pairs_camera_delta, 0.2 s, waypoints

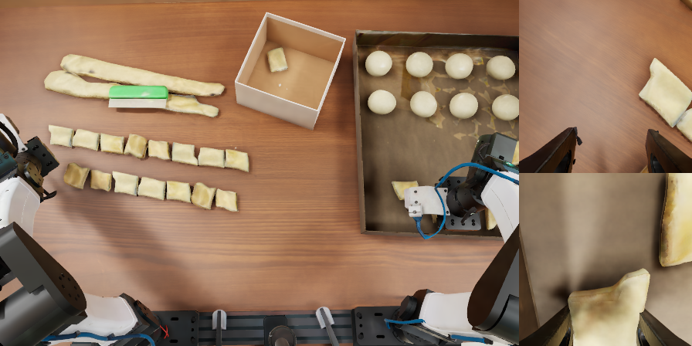R 377 80 907, 1 28 96, 3 -96 28, 40. L -464 -32 888, -36 -25 90, 80 -57 17, 44. Camera 919, -1 -29 -96

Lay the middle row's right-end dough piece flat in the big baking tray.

R: position x=-2 y=+5 z=+2 rotation rx=-0.6 ry=-0.5 rz=+0.2 grip=-1 | L: position x=+0 y=+0 z=+0 grip=+1
